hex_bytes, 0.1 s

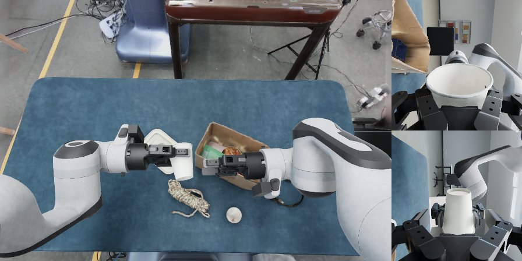R 33 599 141, -100 0 -5, 0 -100 0, 85. L -18 598 171, 100 -1 1, -1 -100 0, 63. Camera 870, 1 92 39, 100 -1 0

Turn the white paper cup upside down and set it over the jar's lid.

806800888800800800000806803802800800800424
